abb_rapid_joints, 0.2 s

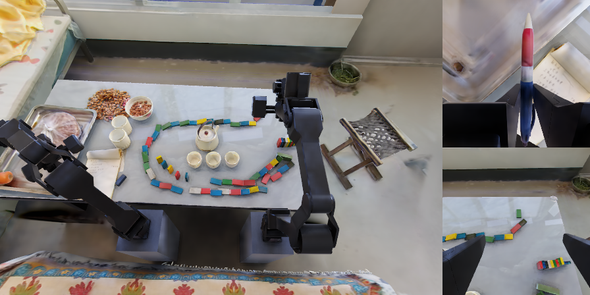R joints 1 69 73 -44 1 1, 349 -227 272, 76 0 -65, 0 -100 0, 86. L joints 57 103 81 -65 6 14, 202 507 85, 12 -2 -99, 68 -73 9, 11. Camera -149 -39 845, 50 -1 -87, 2 -100 2
T_ROB_R: MoveAbsJ [1.1,69.0,73.2,-44.2,0.7,0.9], vmax, fine, tool0;
T_ROB_R: g_MoveTo 85.9;
T_ROB_L: MoveAbsJ [56.9,103.3,80.9,-64.6,6.3,13.7], vmax, fine, tool0;
T_ROB_L: g_MoveTo 11.1;

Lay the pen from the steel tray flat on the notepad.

T_ROB_R: g_MoveTo 86.0;
T_ROB_L: MoveAbsJ [53.9,95.4,69.5,-61.7,6.6,18.7], vmax, fine, tool0;
T_ROB_L: g_MoveTo 0.0;
